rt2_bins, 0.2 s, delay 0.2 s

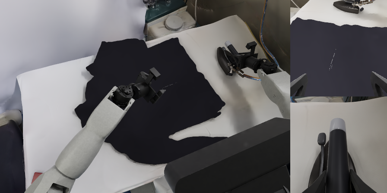R 558 -602 91, 83 2 -55, -1 -100 -4, 32. L 497 -75 228, 23 -79 -57, -96 -29 0, 89. Camera 174 107 992, 35 -14 -93, -36 -93 0

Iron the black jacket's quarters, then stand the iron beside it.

0 128 128 127 127 127 128 255 127 127 127 128 128 128 1
